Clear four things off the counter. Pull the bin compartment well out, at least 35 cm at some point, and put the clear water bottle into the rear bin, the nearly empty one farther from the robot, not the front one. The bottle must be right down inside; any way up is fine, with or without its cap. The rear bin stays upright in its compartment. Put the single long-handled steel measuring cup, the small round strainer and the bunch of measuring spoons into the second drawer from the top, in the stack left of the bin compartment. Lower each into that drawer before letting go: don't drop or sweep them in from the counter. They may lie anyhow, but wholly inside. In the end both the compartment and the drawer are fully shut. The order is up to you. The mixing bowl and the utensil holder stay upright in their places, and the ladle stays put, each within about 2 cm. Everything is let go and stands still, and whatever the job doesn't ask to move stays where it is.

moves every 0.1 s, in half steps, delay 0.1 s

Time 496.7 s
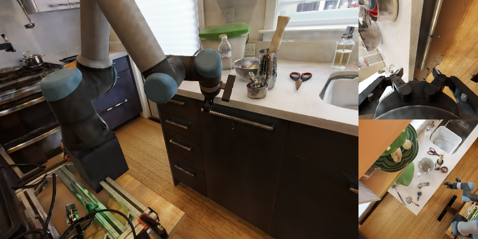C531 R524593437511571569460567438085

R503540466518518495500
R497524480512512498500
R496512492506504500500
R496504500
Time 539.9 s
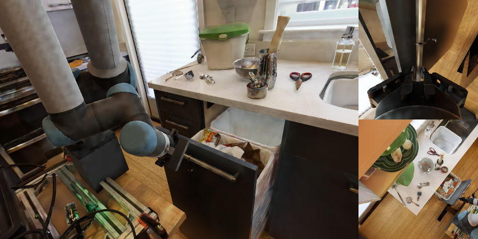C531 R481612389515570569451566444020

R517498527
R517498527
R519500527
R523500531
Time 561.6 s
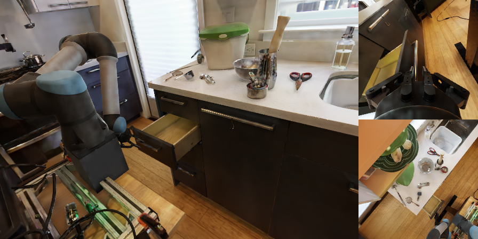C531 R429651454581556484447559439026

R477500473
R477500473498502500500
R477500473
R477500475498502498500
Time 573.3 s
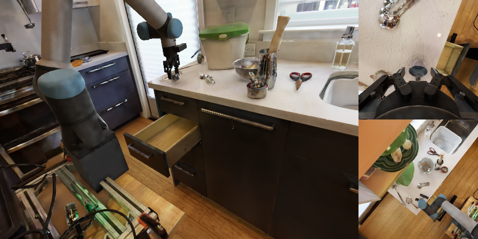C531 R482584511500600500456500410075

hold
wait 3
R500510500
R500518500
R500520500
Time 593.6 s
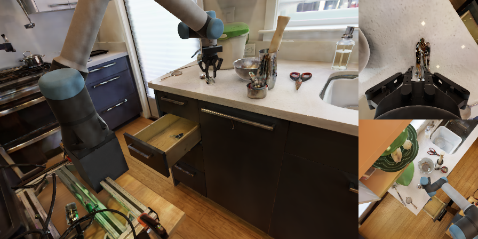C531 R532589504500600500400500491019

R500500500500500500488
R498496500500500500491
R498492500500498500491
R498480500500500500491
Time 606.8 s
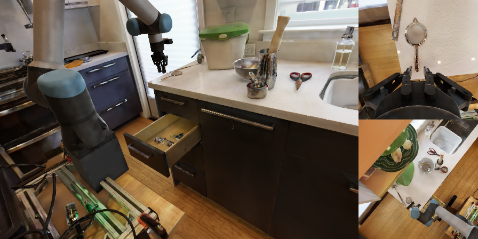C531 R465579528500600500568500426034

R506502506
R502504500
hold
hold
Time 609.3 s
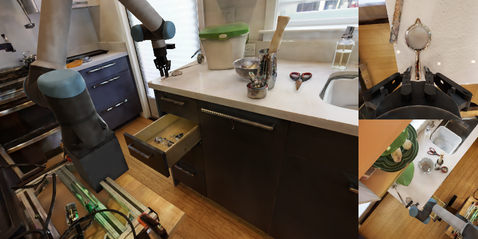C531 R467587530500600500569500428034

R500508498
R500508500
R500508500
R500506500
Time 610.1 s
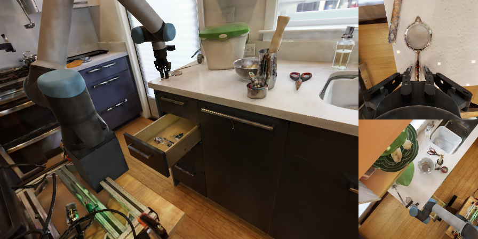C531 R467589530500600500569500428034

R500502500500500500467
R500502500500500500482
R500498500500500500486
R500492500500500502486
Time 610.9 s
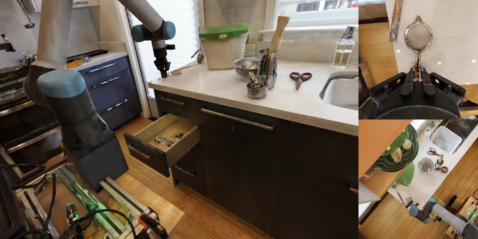C531 R466587530499600500569500428014

R504458502
R504462504
R504474502
R504484502
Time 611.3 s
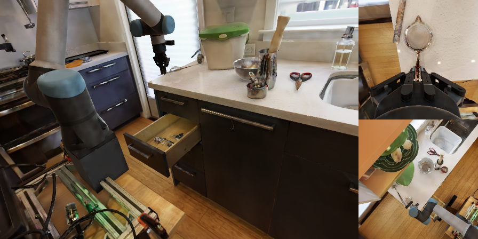C531 R466581530499600500569500428014

R504490502
R504492502
R504492502
R502494500
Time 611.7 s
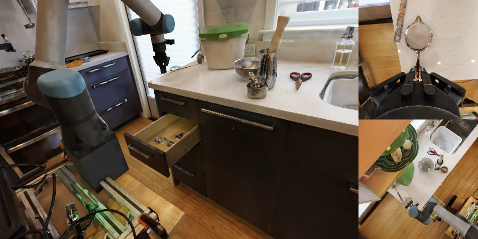C531 R467581530499600500569500428014

R502496500
hold
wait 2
R498500494500504498490
R487500479500510498490
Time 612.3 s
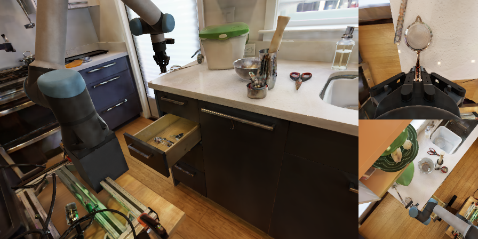C531 R467580530500600500569500428014

R474502453500520496490
R457504426500532496490
R444506402502542494490
R431510385502548492490
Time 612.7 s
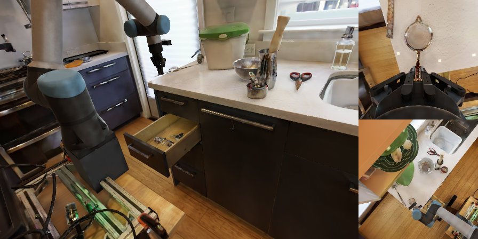C531 R462580521502600500558499419014

R425514371504552492490
R418518359504554492490
R416520355506556492490
R416522355506554492490
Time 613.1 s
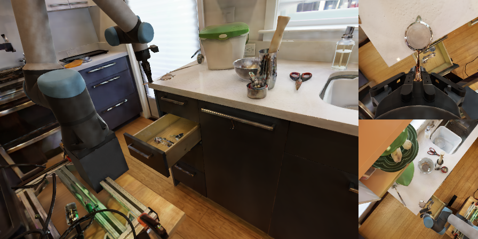C531 R448583497507600501528499404014

R418524363506552492490
R425526375506546494490
R438524392506540494490
R451520418504530496490
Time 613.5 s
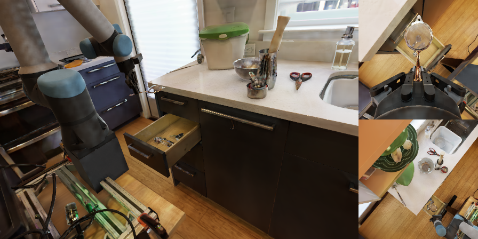C531 R434587473512599502497502400014

R468512447502518498490
R485506477500508500490
R496502492
hold
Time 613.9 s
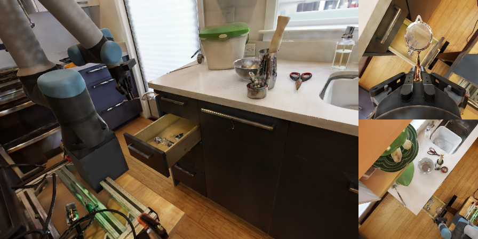C531 R429588465514599502486504401014

hold
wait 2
R500506502
R506514508500504500490
R517528515500508502490
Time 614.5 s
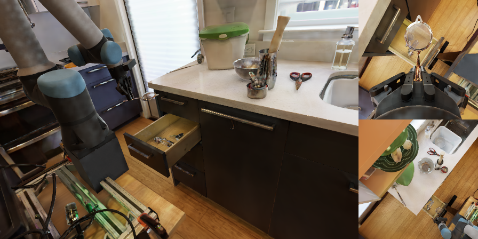C531 R429589465514599501486503401014

R525544523500514504490
R533560531500520506490
R537578533500524508490
R541592532500526508490
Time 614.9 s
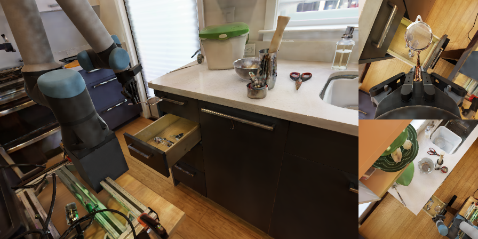C531 R434597469511599500476503403014

R541608526498528508490
R537620521498530508490
R531632513498530508490
R524638503498530510490
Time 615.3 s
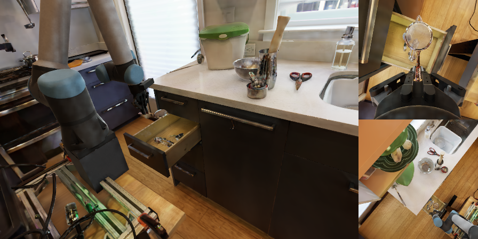C531 R441617473506600498459501409014

R516638493498530508490
R507634484498528508490
R497624478498526508490
R493610476498522508490
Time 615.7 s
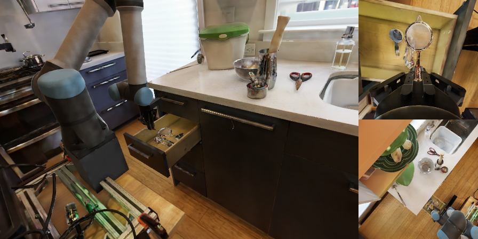C531 R443642472501600496444497417014

R489592476500520506490
R489570480500514504490
R493544486500510502490
R498518494
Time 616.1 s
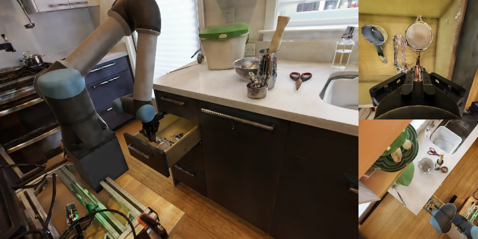C531 R441657468497600496435495424014

R500506498
hold
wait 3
R498512500498500502490
R498524498
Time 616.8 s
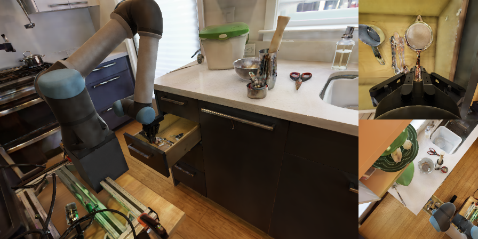C531 R441659467496600496434495425014

R496534496496500504490
R496528496
R496522498
R498514498
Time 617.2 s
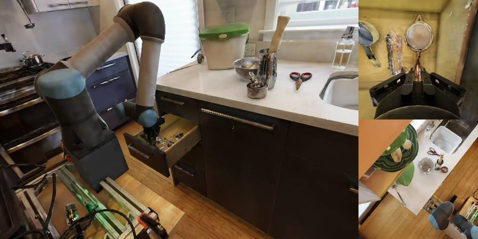C531 R441663467495600494434492425014

R498512498498498502490
R498506498498498502514
R498504500498500500514
R500500500500500500514
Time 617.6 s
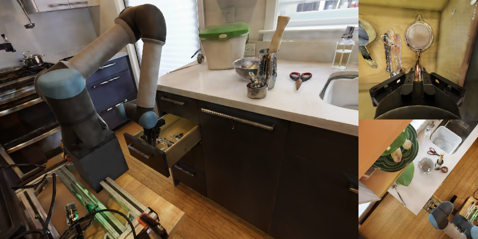C531 R441665467494600493434491425018

R498500500500500500507
R498496500
R498492500
R500480500
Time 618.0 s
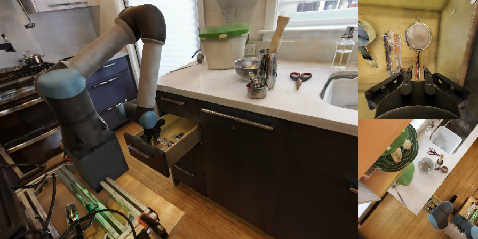C531 R440665467494600493434491425028

R500472500
R500464500
R500476500
R502476502500500500472
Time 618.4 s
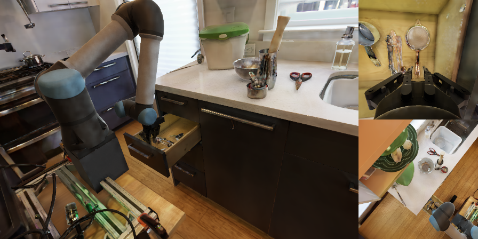C531 R440661467494600493434491425028

R504476504500500500472
R504466506500500500473
R504466506500500500488
R504474504
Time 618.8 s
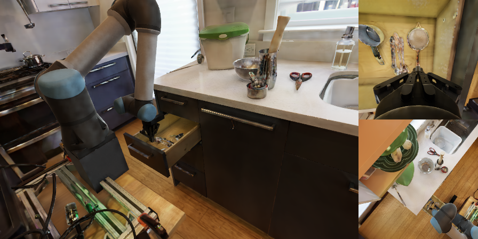C531 R441656467494600493434491425001

R502486502
R500496502
hold
hold
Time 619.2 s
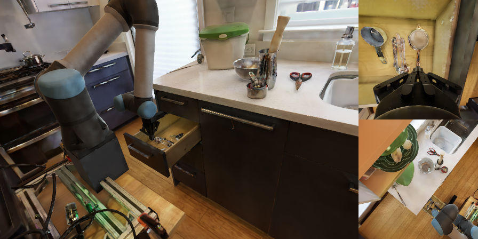C531 R441654468494600493434491425001

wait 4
R484482497
R447440486498508498499
R398388464498518496499
R361354440498526492499
R348354416498526492499
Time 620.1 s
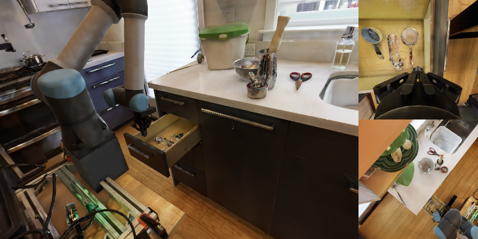C531 R430641464495600493429491430001

R366378411498522494499
R411422430500516496499
R459466466500508498499
R490494490
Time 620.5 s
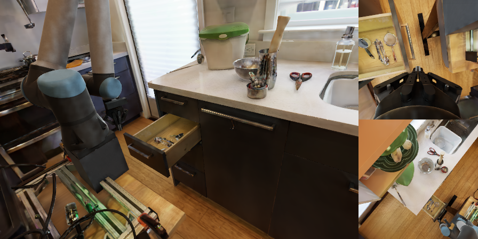C531 R409621450498600492420493440001

hold
hold
hold
R502508496496500496499
R508530488486500489499
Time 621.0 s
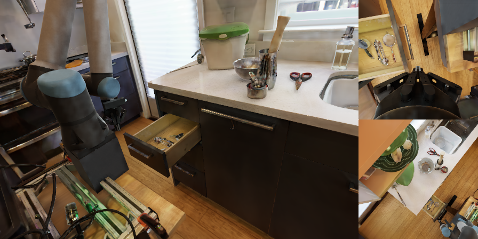C531 R408621449498600492420493440001

R513562475473498475499
R519588467464496459499
R522604461464492443499
R525606463471488435499
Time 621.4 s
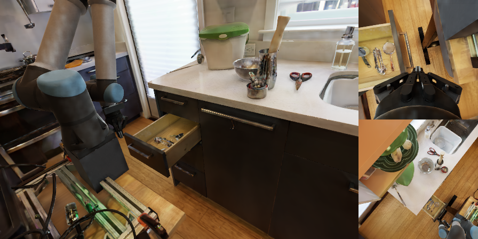C531 R410632445516596476420498440001

R523602467479484431499
R519586473489480436499
R513568481498480446499
R508542488501486466499
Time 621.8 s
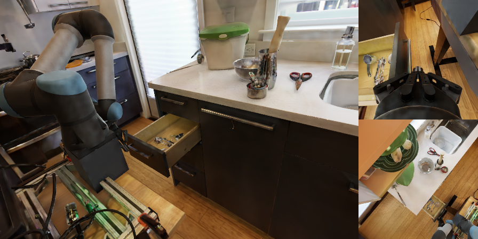C531 R414649439555577469431522431001

R504520496501494484499
R500506498
hold
hold
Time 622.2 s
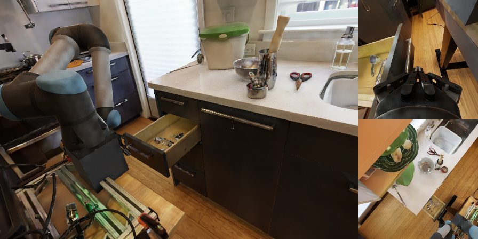C531 R415653438565571472437529428001

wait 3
R506500506
R510500512502500500499
R513500513
R510500512
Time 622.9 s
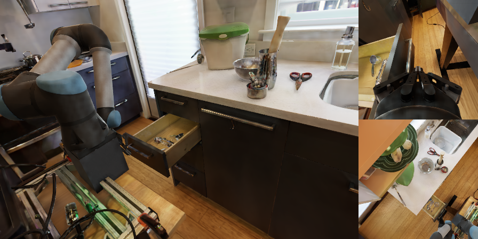C531 R416653439565571472437530428001

R510500512502500500499
R510500512
R513500515504500498499
R515500517
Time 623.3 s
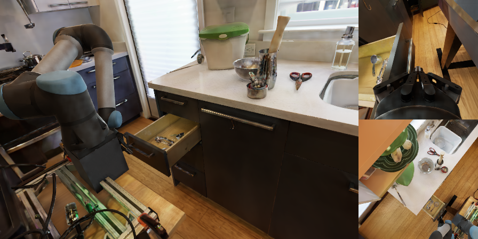C531 R418653441565571473437530428001

R519500523504500498499
R523500525504498498499
R525500527
R525500527504500498499
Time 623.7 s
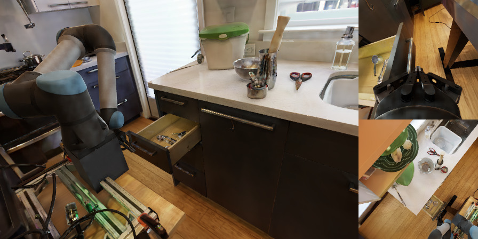C531 R421653445566571475438532429001

R525500527504500498499
R525500529506500498499
R525500529506500498499
R517498519
